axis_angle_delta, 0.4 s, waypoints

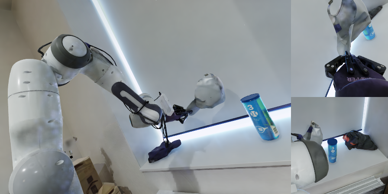R 686 94 247, 89 -34 -32, -46 -51 -73, 4. Camera 35 -463 410, 60 80 3, 72 -52 -45

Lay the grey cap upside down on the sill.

position: 1.7 5.4 -3.1; rotation: 0.84 -0.49 -0.23 9.6; gripper: 0.0
